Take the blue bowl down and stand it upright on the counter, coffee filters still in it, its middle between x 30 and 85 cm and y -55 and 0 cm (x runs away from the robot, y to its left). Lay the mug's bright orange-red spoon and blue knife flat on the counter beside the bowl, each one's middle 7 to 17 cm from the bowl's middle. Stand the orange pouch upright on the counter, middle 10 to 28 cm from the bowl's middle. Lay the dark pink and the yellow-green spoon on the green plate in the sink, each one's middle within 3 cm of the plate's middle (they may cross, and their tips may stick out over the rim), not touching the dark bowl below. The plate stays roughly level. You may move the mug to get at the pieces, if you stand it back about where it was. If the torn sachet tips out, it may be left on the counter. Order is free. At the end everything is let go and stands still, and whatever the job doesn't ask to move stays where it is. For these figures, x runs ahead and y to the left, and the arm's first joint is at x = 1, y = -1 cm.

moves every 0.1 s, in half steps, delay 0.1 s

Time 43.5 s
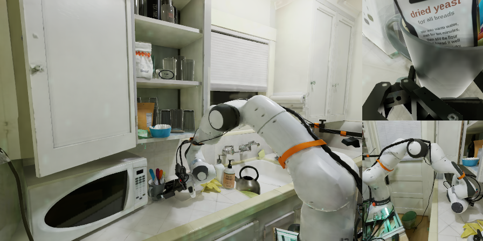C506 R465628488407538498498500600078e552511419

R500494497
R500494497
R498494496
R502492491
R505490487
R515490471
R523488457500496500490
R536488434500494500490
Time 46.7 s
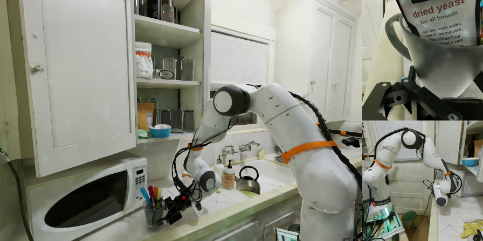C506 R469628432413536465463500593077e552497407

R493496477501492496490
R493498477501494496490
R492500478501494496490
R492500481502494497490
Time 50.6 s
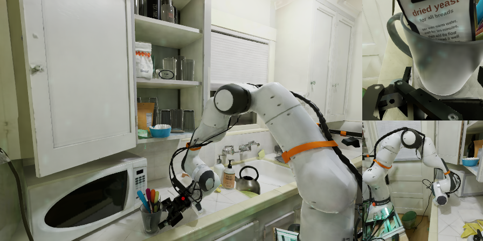C506 R471628429416538461458501591088e553496407

R567450535515502510500
R564446532529502515500
R557448527542502521500
R551448525550502524500
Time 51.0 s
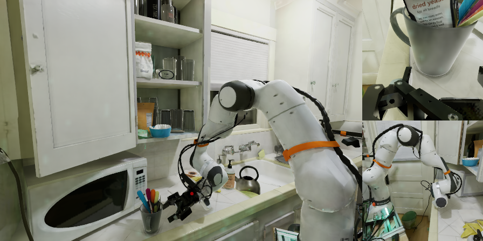C506 R480624435415538464459493591088e558493407

R546450526553504526500
R539450528553506529500
R535452527555506528500
R533454529555504528500
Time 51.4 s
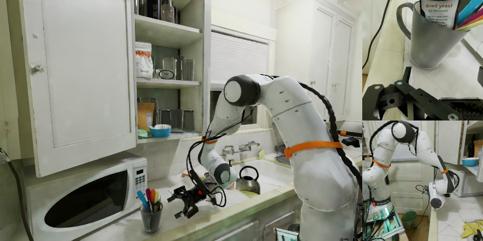C506 R486620438411536471460470586088e562489406

R529456525556504526494
R526456525557502524494
R520458523558502523485
R516458522558502523489
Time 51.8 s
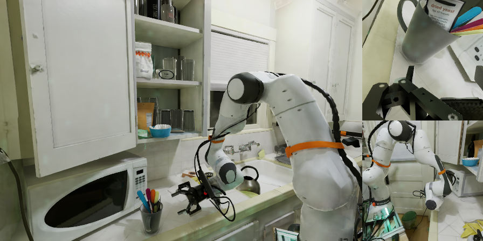C506 R491616441407531480465441573081e566487405

R512460520560500521480
R509460517560500521488
R506462518561498520477
R503462515560498517486
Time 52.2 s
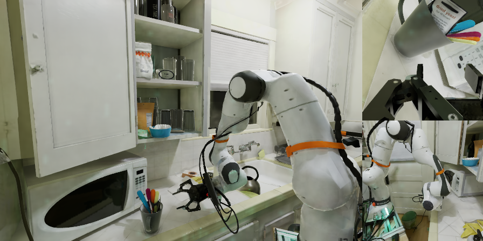C506 R492613443405527485469420552059e567485404

R502464514562498515475
R500462513561500513483
R501462511563500511483
R498462509561500510492
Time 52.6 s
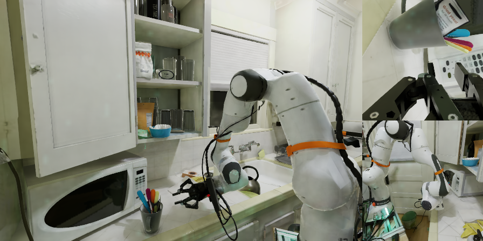C506 R491610444404524489474407526033e568484403

R496462505561498507493
R495464503563498504500
R493466502563500501500
R495468503564502499500
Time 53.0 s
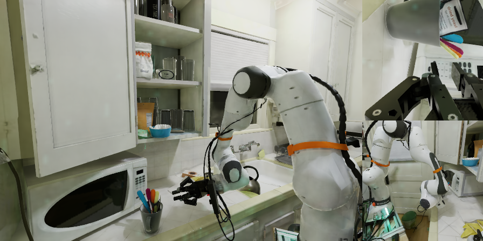C506 R491606444403522493478403498025e569482401

R496470502564502497500
R496470502563502494500
R497468500565504492500
R497468500563504491500
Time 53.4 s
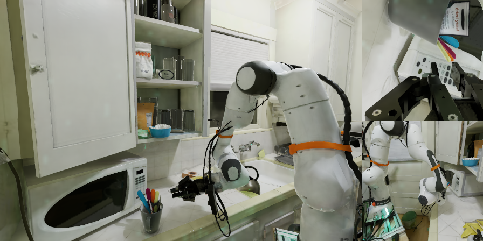C506 R489603444403524498478407469025e571480396

R497468498563504491500
R497468498563504491500
R497468498563504491500
R497470498563502491500
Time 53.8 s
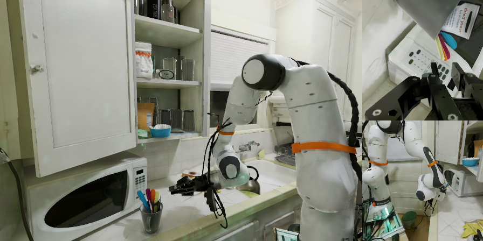C506 R488600443403526505476421443025e572476391

R500476497547502491500
R503482500531504493500
R504488501517504495500
R506492502511506496500
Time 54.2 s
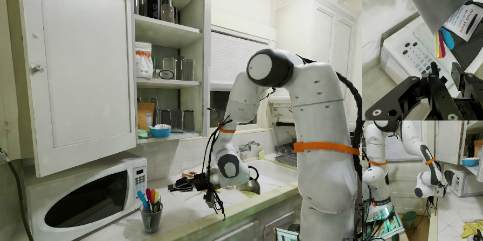C506 R487597443404526509476434429025e574475388

R505494504508506496500
R505496504508506496500
R502494501507504498500
R501494498
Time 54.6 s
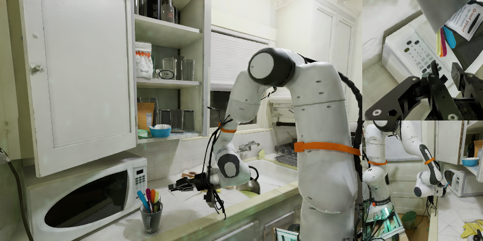C506 R487597443404527512474437427025e575474387

R501496498
hold
hold
hold
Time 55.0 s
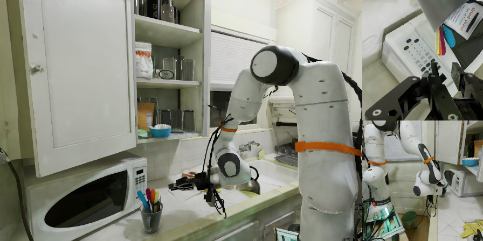C506 R487596443404527513473438426025e576473385

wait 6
R494516495500500503500
R489528489501500506500
R461540488501498506500
R435546489501498508500
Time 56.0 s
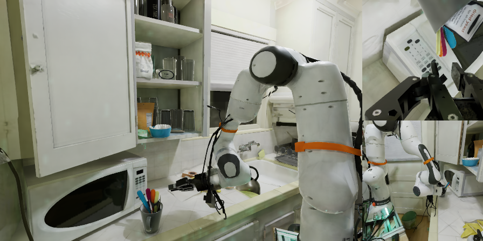C506 R487597443405527514472438426025e575474386

R430540496501498506500
R431532504501496506500
R439524510
R444518517
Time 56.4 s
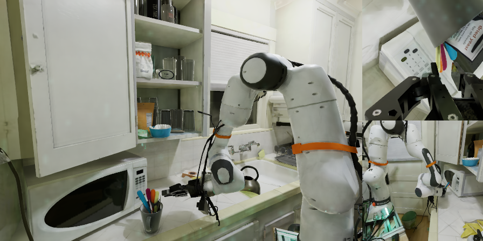C506 R479602440404525513474438426025e568477390

R448516518
R462514513
R473512509
R484510508500500503474
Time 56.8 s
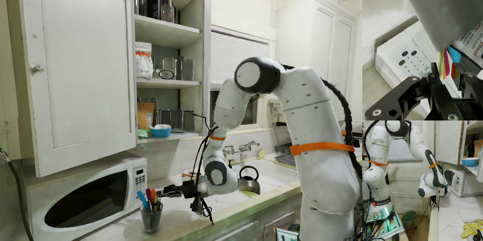C506 R473604441404524513475438426025e564480391

R488506509502500501474
R489504507502500501477
R491504505502500501487
R491504505499500502495
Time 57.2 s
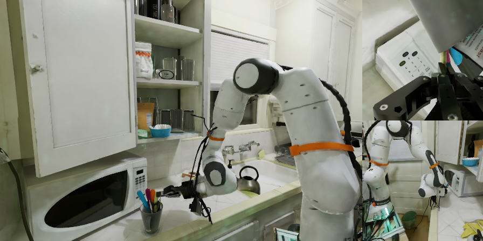C506 R472604442404524513475438426005e564480392

R495504503499500502495
R496504502499500502495
hold
hold
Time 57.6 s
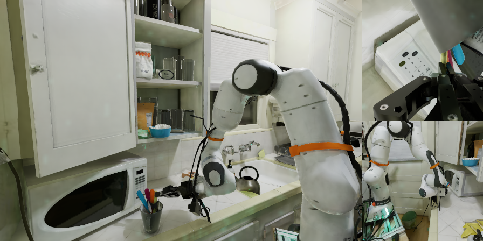C506 R471604442404523513475438426004e563481392

hold
hold
R503488505504500498495
R505474514508500499495
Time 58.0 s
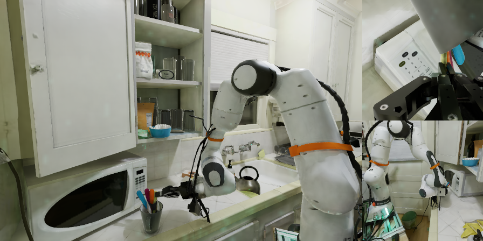C506 R471604442403523513475438426004e563481393

R506440525520500498495
R508406535529500495495
R511376531536500493495
R512356520539500492495
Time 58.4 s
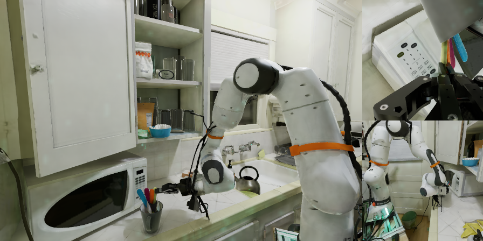C506 R470599445404522515475444421004e565479391

R514348495539500492495
R515350474539498492495
R519350466531498493495
R522348466519500495495
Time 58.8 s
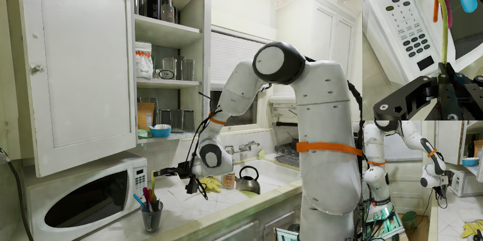C506 R469580448404521519474460412004e575472381

R525388471511500496495
R525428474505500497495
R526468477
R523492480
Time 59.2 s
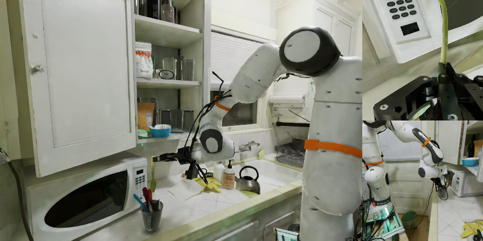C506 R469564446404520521473466410004e585468372

R519500482
R515496484
R513492487
R510488490
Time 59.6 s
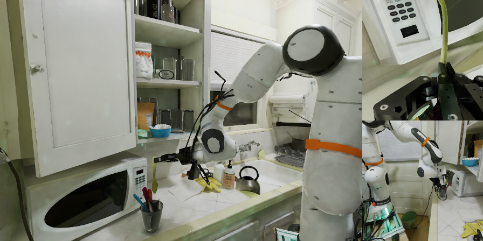C506 R471565445405522521472466410004e587468371

R506490492
R504494495
hold
R499504502
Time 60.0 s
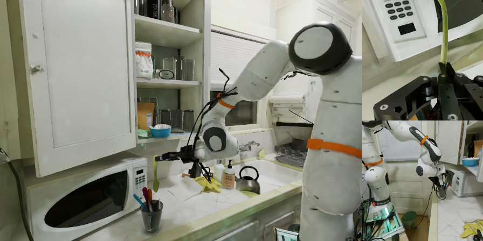C506 R472563444405522520473466410004e589468369

R498506503
R498504503
R498504503
R498504503
R498504503
R498504503
R498504503
R498504503
R496502505
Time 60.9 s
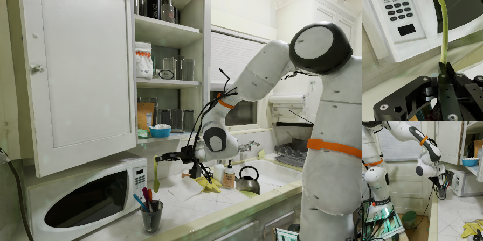C506 R472564444405522520473466410004e589468369

R496500505
R496498505
R496496505
R498496503
